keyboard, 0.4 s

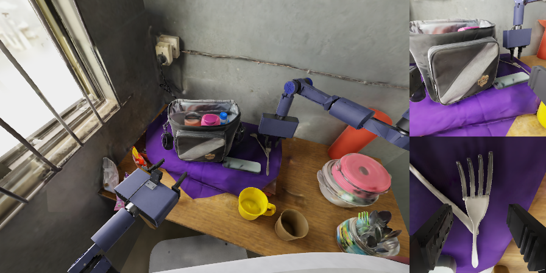R 324 668 532, -3 98 -19, 97 -1 -22, 41. L -97 480 281, 53 13 84, 84 0 -54, 82. Base. Head -8 50. Camera 769, 0 76 65, 100 -1 0

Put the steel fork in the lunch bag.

R> d3 r1 w23 k3 e1 B 0 0 0.1
